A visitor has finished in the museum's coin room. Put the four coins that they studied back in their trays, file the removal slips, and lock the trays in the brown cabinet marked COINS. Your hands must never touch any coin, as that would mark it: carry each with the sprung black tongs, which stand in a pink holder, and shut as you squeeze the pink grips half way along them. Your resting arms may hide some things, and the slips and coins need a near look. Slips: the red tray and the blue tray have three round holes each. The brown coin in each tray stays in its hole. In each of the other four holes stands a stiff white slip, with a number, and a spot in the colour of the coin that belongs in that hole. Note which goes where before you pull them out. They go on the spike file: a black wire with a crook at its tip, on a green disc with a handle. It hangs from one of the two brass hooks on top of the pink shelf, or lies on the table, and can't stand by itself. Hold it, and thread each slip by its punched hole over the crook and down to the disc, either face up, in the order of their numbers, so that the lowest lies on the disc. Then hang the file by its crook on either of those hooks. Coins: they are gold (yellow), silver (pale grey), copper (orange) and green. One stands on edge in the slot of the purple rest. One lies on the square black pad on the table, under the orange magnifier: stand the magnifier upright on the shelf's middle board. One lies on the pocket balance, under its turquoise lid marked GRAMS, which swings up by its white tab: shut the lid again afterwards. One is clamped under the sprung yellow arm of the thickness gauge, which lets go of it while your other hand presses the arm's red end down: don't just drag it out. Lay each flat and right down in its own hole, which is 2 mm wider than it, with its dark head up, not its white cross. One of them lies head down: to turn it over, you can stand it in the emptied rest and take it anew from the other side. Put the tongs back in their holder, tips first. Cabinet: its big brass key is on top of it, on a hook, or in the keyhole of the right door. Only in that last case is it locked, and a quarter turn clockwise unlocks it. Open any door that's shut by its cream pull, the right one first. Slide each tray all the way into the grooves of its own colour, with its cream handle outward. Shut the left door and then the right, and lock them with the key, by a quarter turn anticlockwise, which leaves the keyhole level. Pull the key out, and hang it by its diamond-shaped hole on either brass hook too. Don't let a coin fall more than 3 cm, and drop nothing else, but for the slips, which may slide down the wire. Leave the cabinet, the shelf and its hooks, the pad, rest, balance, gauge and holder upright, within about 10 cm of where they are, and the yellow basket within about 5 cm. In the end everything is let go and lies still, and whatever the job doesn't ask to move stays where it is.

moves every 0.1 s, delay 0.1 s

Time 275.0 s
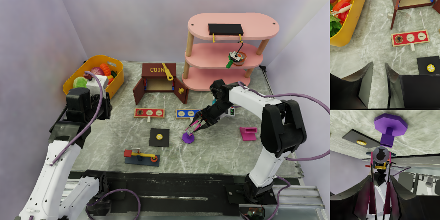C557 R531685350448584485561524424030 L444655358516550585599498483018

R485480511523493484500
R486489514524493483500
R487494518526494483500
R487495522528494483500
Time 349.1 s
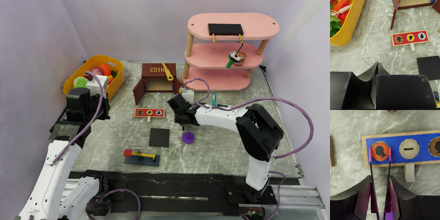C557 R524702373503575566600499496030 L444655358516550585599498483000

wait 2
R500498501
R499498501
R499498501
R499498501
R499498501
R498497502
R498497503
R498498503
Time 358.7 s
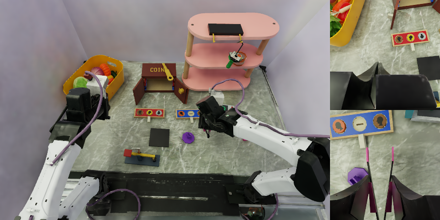C557 R552684357505575566600500492036 L444655358516550585599498483000

R540500510494493498500
R538502513494493498500
R536502517495493499500
R532502519496492500500
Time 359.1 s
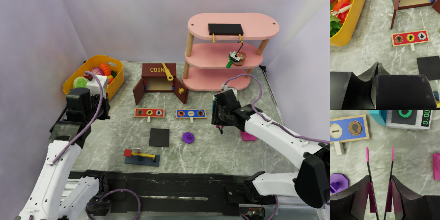C557 R566684361507578562600497492036 L444655358516550585599498483000

R525505527497492501500
R519508535498492501500
R513510540498492502500
R507508542501493503500
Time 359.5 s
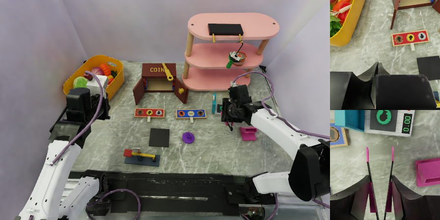C557 R576689366508582556600495493036 L444655358516550585599498483000

R502503540504494503500
R499502536505494503500
R497501532505495503500
R498501527505496503500
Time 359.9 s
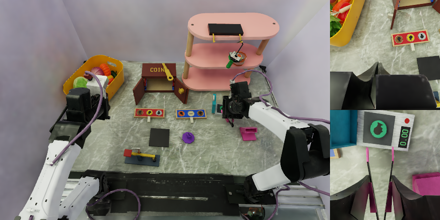C557 R578694373506583555600495496036 L444655358516550585599498483000

R497500523505497503500
R497499520505497503500
R497501517504498503500
R498503515503498503500
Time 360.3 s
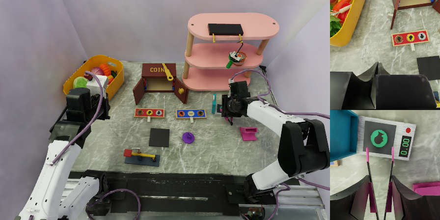C557 R578695376505582558600496497036 L444655358516550585599498483000

R498506513502498503500
R499507511501498503500
R499505509501498503500
R499504507500498502500
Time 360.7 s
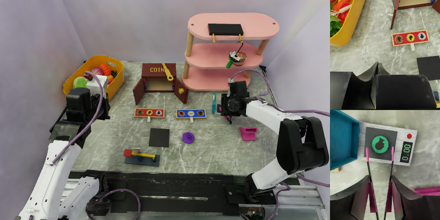C557 R578697378505581559600496497036 L444655358516550585599498483000

R499502505500498502500
R499503504500498502500
R499502504500498502500
R499502504500498502500
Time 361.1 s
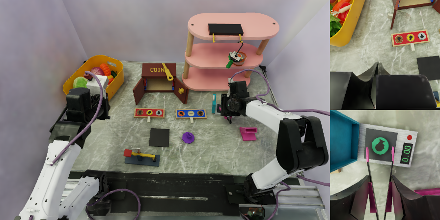C557 R578697379504580559600497497036 L444655358516550585599498483000

R499502504
R500501503
R499499503
R499497503
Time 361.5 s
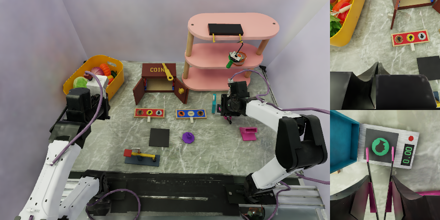C557 R578698379502581558600498499036 L444655358516550585599498483000

R499497503
R500497502
R500497502
R500498502
R500498502
R500498502
R500498502
R500500503
R501503505
R501504505
R501505504
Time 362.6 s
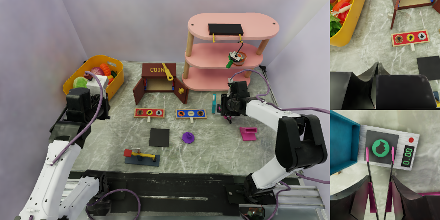C557 R578699380502581559600498498036 L444655358516550585599498483000

R500504503
R500502502
R500502501
hold
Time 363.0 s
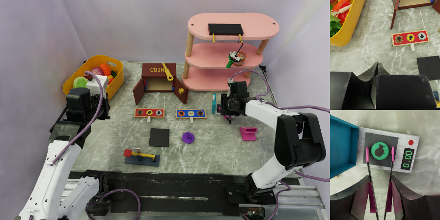C557 R578699381502580559600498498036 L444655358516550585599498483000

R500502500
R500502499
R500502499
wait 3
R500502499
R500503498
R500503498
R500503498
R500503497
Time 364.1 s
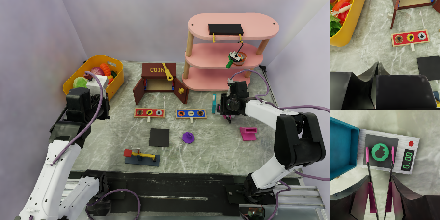C557 R578699381502580560600498498036 L444655358516550585599498483000

R500504497
R500504496
R500504496
R500504496
R500504496
R500502497
hold
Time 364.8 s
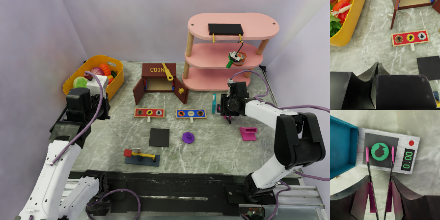C557 R578700381502580559600498498036 L444655358516550585599498483000

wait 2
R500500499500500500492
R500500499500500500492
R500500500500500500493
hold
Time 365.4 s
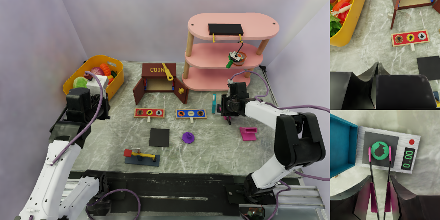C557 R578700380502581559600498498030 L444655358516550585599498483000

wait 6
R500493500
R500487500
R501479488
R502471477
R502472464
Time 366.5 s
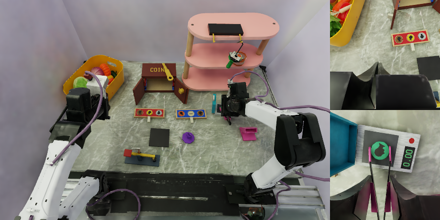C557 R578698378502581558600498499030 L444655358516550585599498483000

R502479454
R501493446
R500501456496501499500
R487502467496502499500
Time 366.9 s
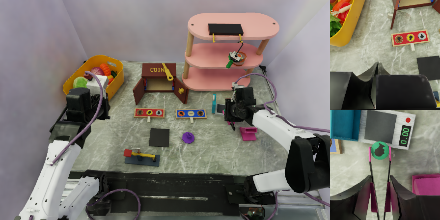C557 R578693366500579561600499501030 L444655358516550585599498483000

R475500475497503499500
R465501475498503499500
R462501479498504499500
R465500486499506499500
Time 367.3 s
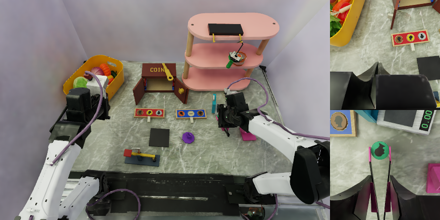C557 R566693360498581559600499505030 L444655358516550585599498483000

R465499493500508499500
R475498499500508499500
R473495511502508499500
R472493519503507500500
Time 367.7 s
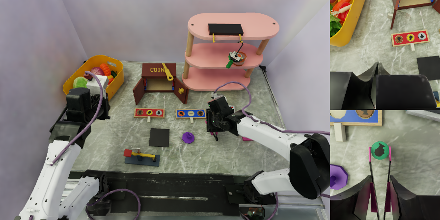C557 R555695357498582557600499505030 L444655358516550585599498483000

R464493525503506499500
R471494519502504499500
R475493523503504500500
R480493525503504499500
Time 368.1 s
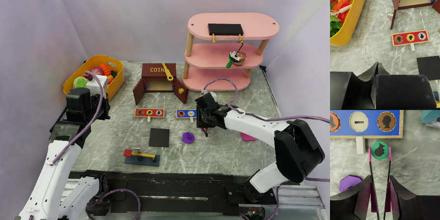C557 R545696363499582557600499504030 L444655358516550585599498483000

R479493528503503499500
R479494526503502499500
R483494519502502499500
R489497514503502499500
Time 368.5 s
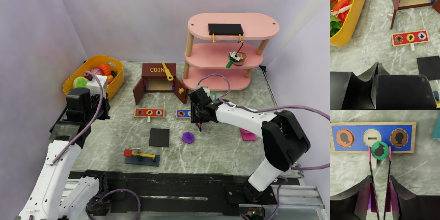C557 R539697370499582557600499504030 L444655358516550585599498483000

R492499511503503499500
R496503508502503499500
R496503509503503499500
R495502510504503500500
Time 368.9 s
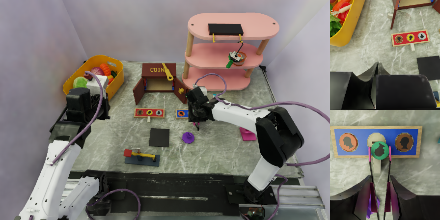C557 R538699371499583556600498504030 L444655358516550585599498483000

R494501510504503500500
R495502510504503500500
R496501508504503500500
R497499508504503500500
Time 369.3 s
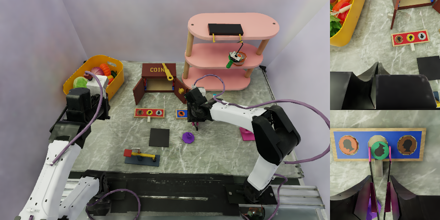C557 R537701372499582557600498504030 L444655358516550585599498483000

R498496507504503500500
R499496505503502499500
R499497504502502499500
R500497504502503499500
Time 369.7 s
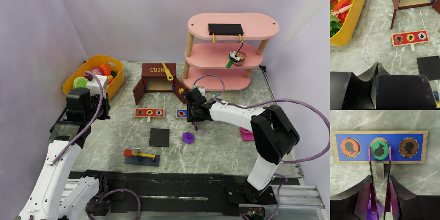C557 R537701373499582558600499504030 L444655358516550585599498483000

R500497504502502499500
R499497504
R499496504
R498496503
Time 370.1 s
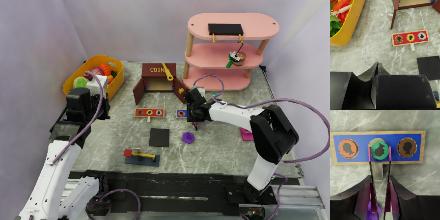C557 R537701373501581559600497502030 L444655358516550585599498483000

R498496502
R499498501
hold
hold
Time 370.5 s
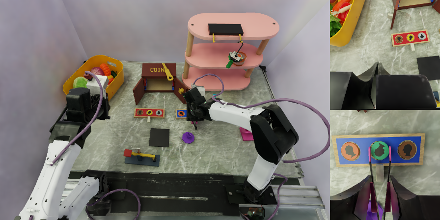C557 R537701374501580559600498502030 L444655358516550585599498483000

hold
R499503499
R498506499499500501500
R498506499
R498505499
R498503499
R498502500
R498502500
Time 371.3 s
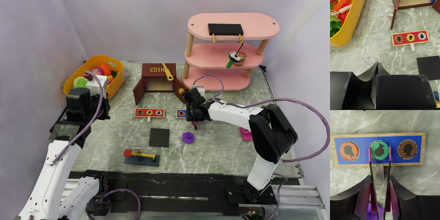C557 R537701374501581559600497501030 L444655358516550585599498483000

R498502500
R498502499
R499502499
R499503498
R500503498
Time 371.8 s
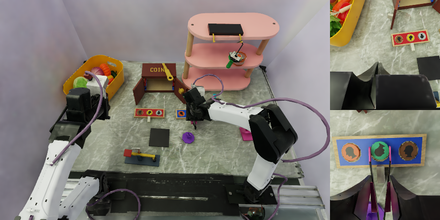C557 R536701374501580560600498501030 L444655358516550585599498483000

R500503497
R500502497
R501502498
R501502498
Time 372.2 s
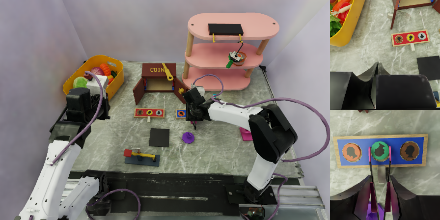C557 R536701374500580559600499502030 L444655358516550585599498483000

R501502498
R502503497
R503504496
R503504496
R502503497
R501501498
